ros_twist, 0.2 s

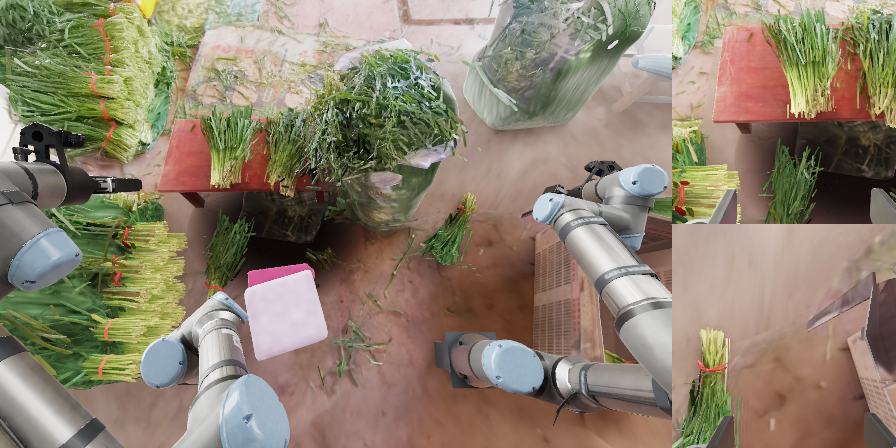R 473 -719 392, 26 -16 -95, -49 -87 1, 88. L 378 493 671, 50 1 -87, 0 -100 0, 88. Camera 71 9 1229, 36 0 -93, 1 -100 0

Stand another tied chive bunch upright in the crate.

right_twist: {linear: {x: 0.115, y: 0.126, z: -0.233}, angular: {x: -0.03, y: -0.05, z: -0.03}}
right_gripper: {position: 0.088}
left_twist: {linear: {x: 0.000, y: 0.000, z: 0.000}, angular: {x: 0.00, y: 0.00, z: 0.00}}
left_gripper: {position: 0.088}
